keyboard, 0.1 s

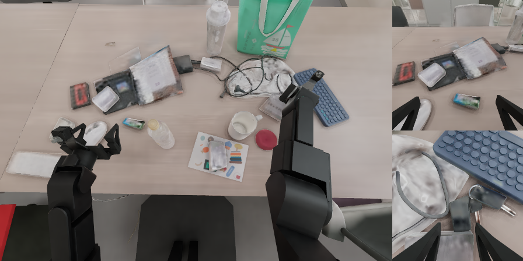R 395 581 312, 36 82 44, 78 0 -63, 45. L -295 444 144, 2 35 94, 100 -1 -2, 99. Camera 625, -1 96 29, 100 1 0

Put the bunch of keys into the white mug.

R> d2 f4 x1 L> x1
